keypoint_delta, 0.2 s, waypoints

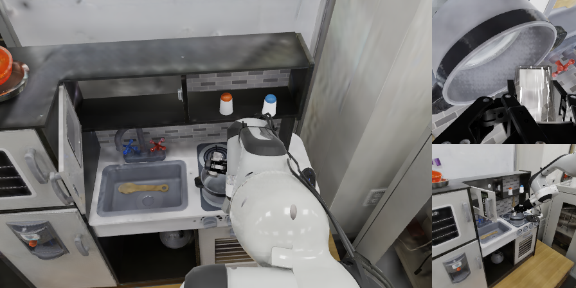R -1 770 620, -54 58 61, -82 -52 -23, 43. Camera 858, 0 74 67, 100 0 0

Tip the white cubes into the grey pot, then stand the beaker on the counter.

R499498497467479490534521509
